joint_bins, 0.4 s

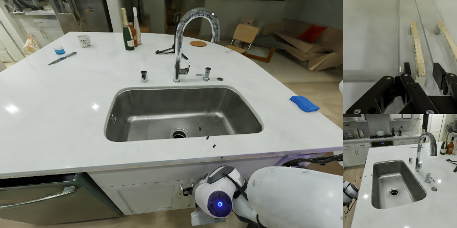R joints 50 61 -31 -118 -45 183 120, 521 150 507, 32 -27 -91, 64 77 0, 38. Camera 445 428 1277, 49 -53 -69, -71 -70 3

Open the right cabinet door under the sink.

129 129 127 128 128 129 129 108
